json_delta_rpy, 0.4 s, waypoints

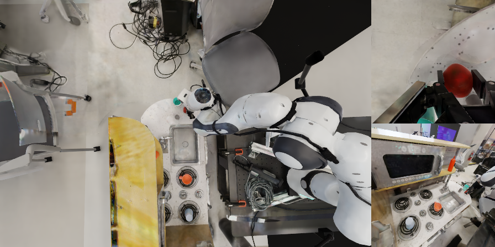R 557 -363 31, 17 3 -99, -18 98 -1, 42. Camera 565 -215 1078, 0 -6 -100, -100 0 0

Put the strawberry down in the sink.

{"arm": {"position": {"x": 10.8, "y": 161.9, "z": 27.6}, "rotation": {"roll": 0.4, "pitch": 1.8, "yaw": -0.3}, "grip": 0.03}}
